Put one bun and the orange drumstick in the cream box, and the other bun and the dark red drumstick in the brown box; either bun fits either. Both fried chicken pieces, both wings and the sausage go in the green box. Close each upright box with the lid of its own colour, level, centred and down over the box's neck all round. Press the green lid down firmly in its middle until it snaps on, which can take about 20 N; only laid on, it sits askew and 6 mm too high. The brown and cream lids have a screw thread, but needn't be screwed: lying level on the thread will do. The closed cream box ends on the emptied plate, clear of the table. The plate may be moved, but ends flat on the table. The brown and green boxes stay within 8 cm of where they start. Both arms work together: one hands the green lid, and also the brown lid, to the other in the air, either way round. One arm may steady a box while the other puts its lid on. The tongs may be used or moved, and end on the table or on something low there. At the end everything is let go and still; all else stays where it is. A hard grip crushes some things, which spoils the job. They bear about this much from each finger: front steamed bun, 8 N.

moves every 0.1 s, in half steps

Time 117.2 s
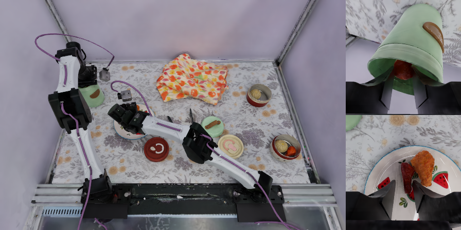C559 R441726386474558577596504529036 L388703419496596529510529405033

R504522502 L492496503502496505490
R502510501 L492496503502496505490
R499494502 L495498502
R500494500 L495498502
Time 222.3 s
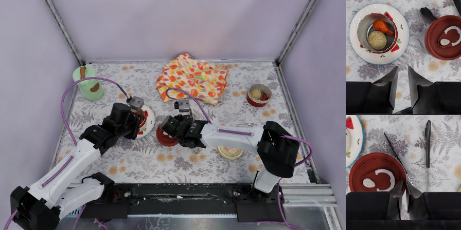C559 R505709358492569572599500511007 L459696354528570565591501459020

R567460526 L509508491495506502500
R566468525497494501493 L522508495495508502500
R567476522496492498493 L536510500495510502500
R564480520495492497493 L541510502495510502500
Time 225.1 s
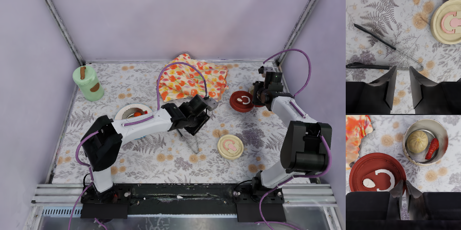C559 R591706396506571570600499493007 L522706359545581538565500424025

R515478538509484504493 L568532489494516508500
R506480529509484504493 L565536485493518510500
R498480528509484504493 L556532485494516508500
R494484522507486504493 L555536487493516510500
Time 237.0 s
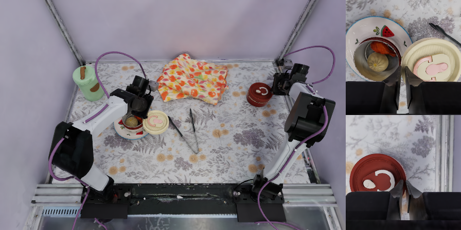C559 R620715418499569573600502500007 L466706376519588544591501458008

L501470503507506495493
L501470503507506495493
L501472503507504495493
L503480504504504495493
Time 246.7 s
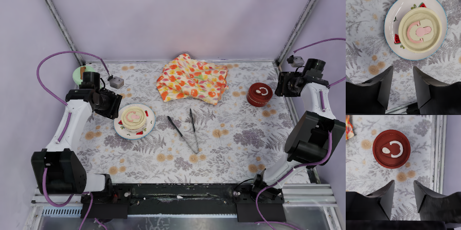C559 R616694398499573568600501501039 L434694371522586547590502456039

L501492485
L501492485
L502492487
L502492492
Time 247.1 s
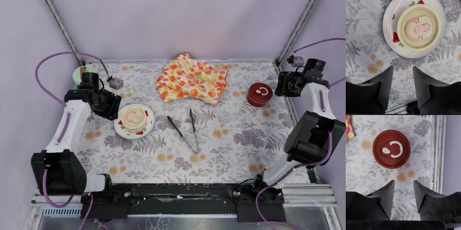C559 R616694398499573568600501501039 L434693369523586546589500455039

L504494497
L502496501
hold
hold
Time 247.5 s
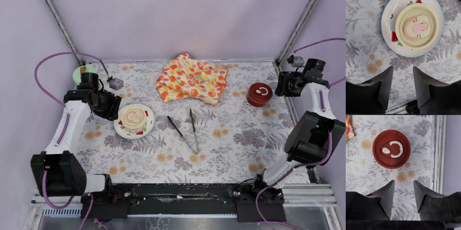C559 R616694398499573568600501501039 L434693369524586546589499454039

L498498504
L498498504
L498498504
L498498504
hold
L500498504
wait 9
L492494507503498499500
L486486511504496500500
L465468530512488499500
L452456543517484497500
L442452556518480495500
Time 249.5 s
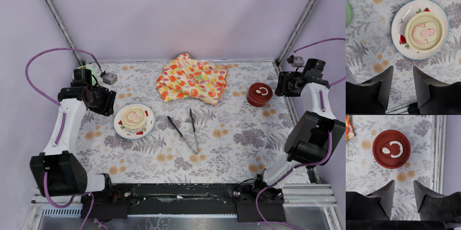C559 R616694398499573568600501501039 L428687373521582553592502461039

L442456561518480495500
L456466554513484495500
L458470555513484495500
L456470559513484495500
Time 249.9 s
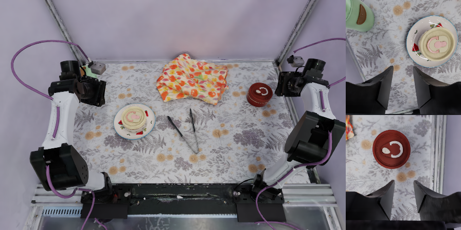C559 R616694398499573568600501501039 L420681382516578560595505469039

L454470562512482493500
L450470567512480493500
L449472569511478492500
L451474568510478494500
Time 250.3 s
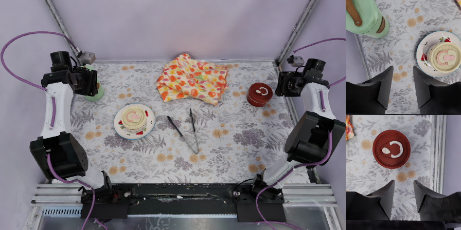C559 R616694398499573568600501501039 L411676391511574566598505478039

L448476570508478493500
L445480571507476495500
L444484569505476494500
L441490567503474495500
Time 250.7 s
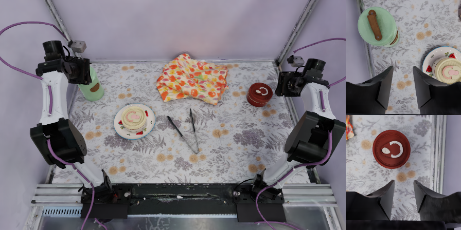C559 R616694398499573568600501501039 L404672403506571570599504487039

L442496565501474494500
L445498558498474495500
L461508534495480496500
L467514522494482495500
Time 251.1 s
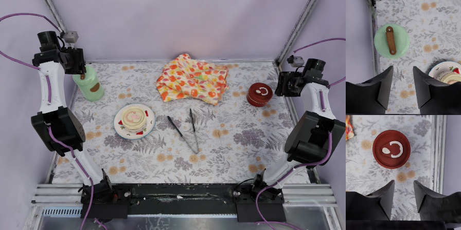C559 R616694398499573568600501501039 L397671413501570572600503496039

L472516513491484496500
L470514516493484496500
L470516516493484496500
L475520510491486496500
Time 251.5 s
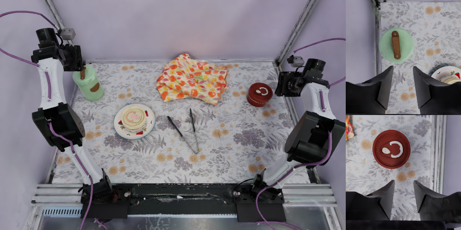C559 R616694398499573568600501501039 L394671417499570572600502500039

L479518507491486496500
L483516503493488496500
L484518501493488496500
L483518503493488496500
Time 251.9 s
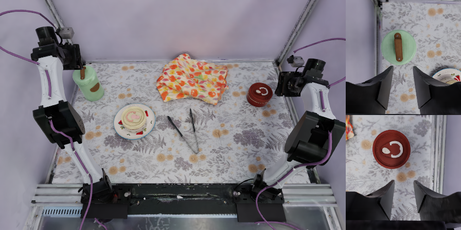C559 R616694398499573568600501501039 L392671418497570571600501502039

L479518506493488496500
L481518502493490496500
L487518496493490496500
L491516491493492496500
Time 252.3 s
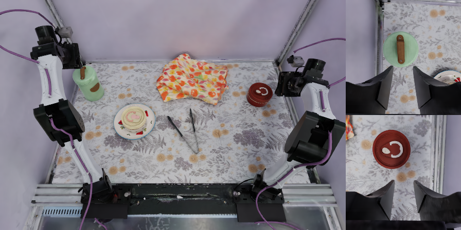C559 R616694398499573568600501501039 L391672420496571570600501504039

L493514492495492497500
L492514494495494497500
L492512494494494499500
L494512495494494499500
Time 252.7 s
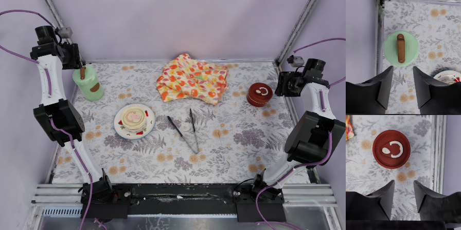C559 R616694398499573568600501501039 L390672420496572570600500506039

L495510496496496500500
L496506498
hold
hold
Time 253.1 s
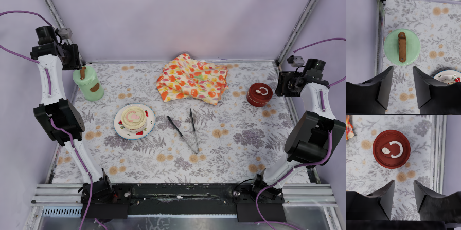C559 R616694398499573568600501501039 L390673419495573568600500507039

hold
L499506506
L499508511
L497518525501498498500
L494524539
L492530552
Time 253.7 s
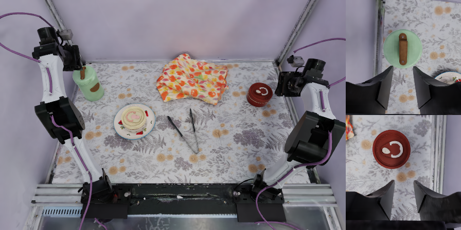C559 R616694398499573568600501501039 L389677422495574567600499509039

L493530555
L498516546505500503500
L500510540507500504500
L504502538509500504500
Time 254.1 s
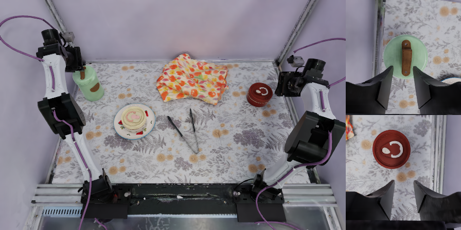C559 R616694398499573568600501501039 L387684426494576565599499510039

L506498534510502503500
L506504529510502503500
L507506526510502503500
L509506522510502503500
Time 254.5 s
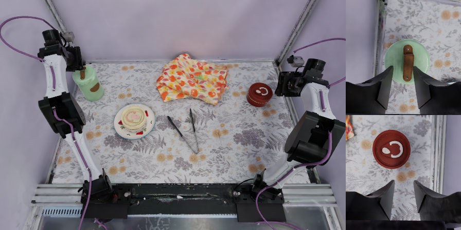C559 R616694398499573568600501501039 L386686428493575566599499511039

L510514516505504503500
L512512512505504503500
L512506512507504504500
L514510509505504503500
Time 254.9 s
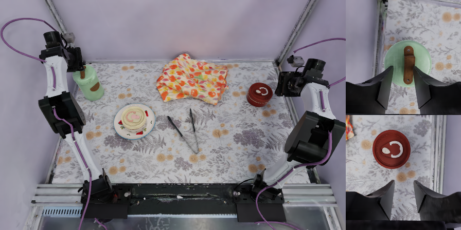C559 R616694398499573568600501501039 L385687430493573568599499511039

L515512505
L514512503
L515512501
L516512499
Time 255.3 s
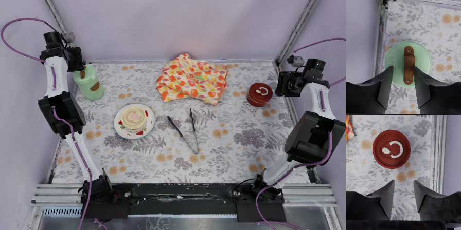C559 R616694398499573568600501501039 L385687430492572568599499511039

L516512499
L516512499
L514512498
L514512498
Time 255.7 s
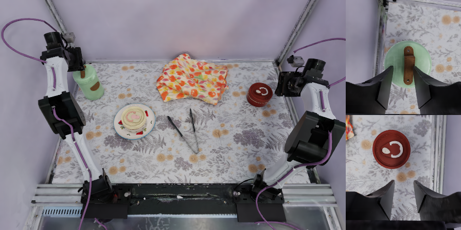C559 R616694398499573568600501501039 L385687431492572569599500511039

L515512496
L513512495496504500460
L513512495496504500460
L512512495496502500474
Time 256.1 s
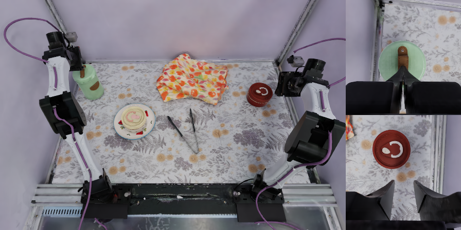C559 R616694398499573568600501501039 L388687431494571570600499510000

L502512492
L500512491
L502512492
L502512492
L502512492
L502512492
L502512492
L502510492
L502512492
L502512492
L502510492
L502510492
L502510492
L502510492
L502510492
L502510492494502499540
L502510492496502500540
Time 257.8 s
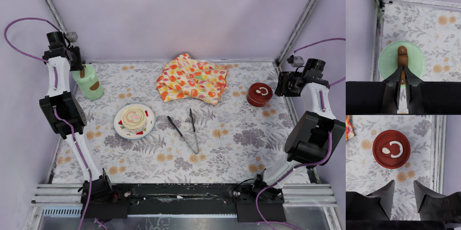C559 R616694398499573568600501501039 L388687431494572570600499510022

L502510492496502500532
L498504495
L497492501
L496486507
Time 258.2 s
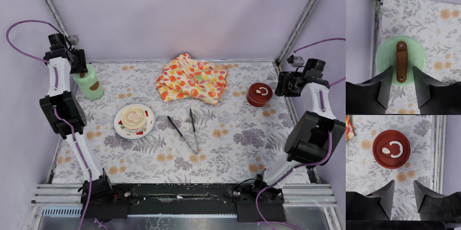C559 R616694398499573568600501501039 L388690429494574567600499510039

L495486511
L495488515
L493492519
L492500521
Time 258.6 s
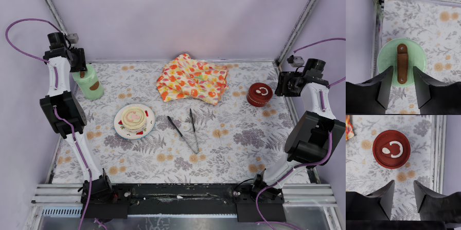C559 R616694398499573568600501501039 L388689431494573568600500509039

L493506519
L495506520
L494504517
L495500515
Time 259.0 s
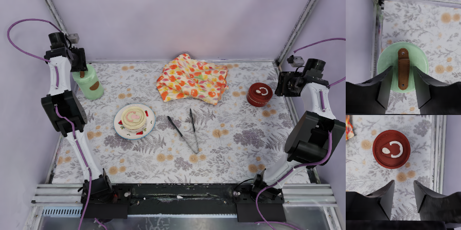C559 R616694398499573568600501501039 L387690433494573568600500509039

L497498512
L497498510
L498498508
L499498506
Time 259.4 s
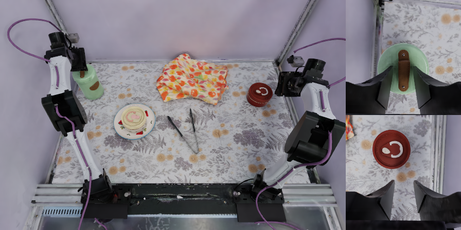C559 R616694398499573568600501501039 L387690433494573568600500509039

L497498505
L497498505
L497498505
L498498504
hold
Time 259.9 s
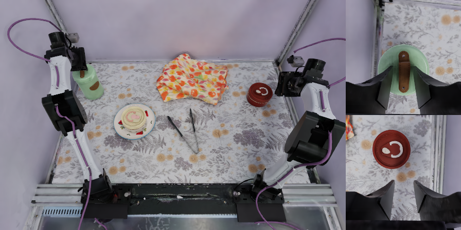C559 R616694398499573568600501501039 L387690434494573568600500509039

hold
L500498500501498498460
L500498500501498498460
L499498502501498498475
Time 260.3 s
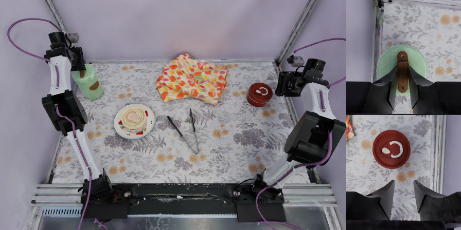C559 R616694398499573568600501501039 L387690434494573568600500509020

L497498501500498500481
L497498501500498500481
L498498499500498500481
hold
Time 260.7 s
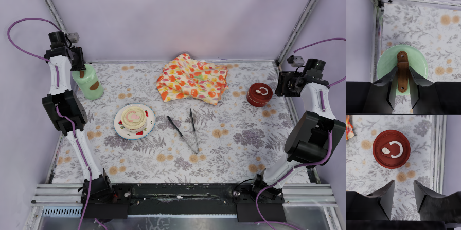C559 R616694398499573568600501501039 L387690434494573568600500509020

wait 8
L501500498
L504502493
L504504487
L506506478
L509506473
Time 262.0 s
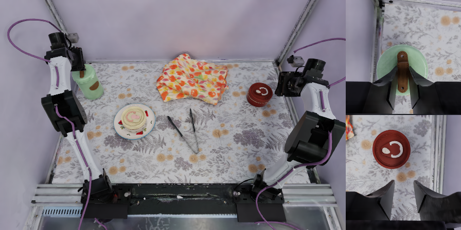C559 R616694398499573568600501501039 L387690434493572569600500510020

L511506463
L514508458
L516510450494502499490
L516510448492502498490
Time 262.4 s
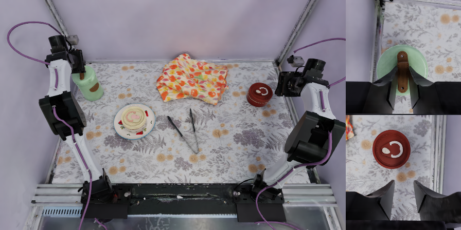C559 R616694398499573568600501501039 L388690430493571570599500510020

L516510448492502498490
L516510450492502498490
L518508449494502499490
L516508448495502497490
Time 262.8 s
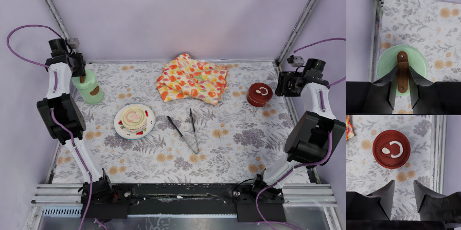C559 R616694398499573568600501501039 L389690425493571570599500510020

L517508446495502497490
L518508449494502499490
L518508449494504499490
L518508449496504500490
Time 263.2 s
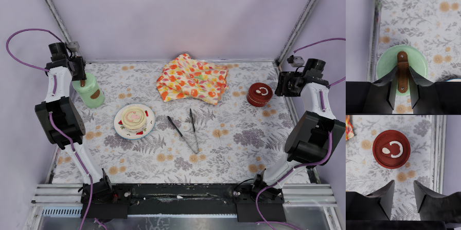C559 R616694398499573568600501501039 L391690420492571570599500511020

L518508449496504500490
L518508449496504500490
L517508451494504499490
L517508452494504499490
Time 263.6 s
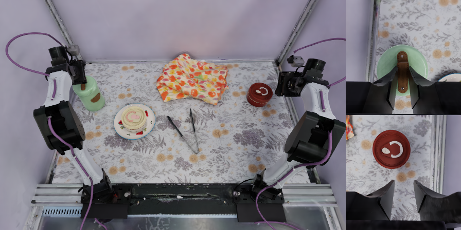C559 R616694398499573568600501501039 L392690415492571570599500511020

L517508452494504499490
L517506455496504500490
L516508459496504500490
L512508466496504500490
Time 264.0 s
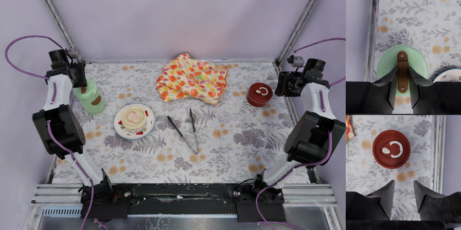C559 R616694398499573568600501501039 L394690411492572569599500511020

L511506468496504500490
L511506468496504500490
L512508466496504500490
L512508470496504500490
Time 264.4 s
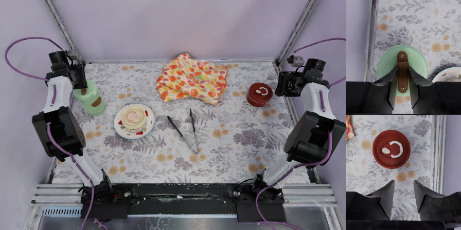C559 R616694398499573568600501501039 L394690409492571569599500511020

L511508472496504500490
L509506478496504500490
L509506478496504500490
L508506479496504500490
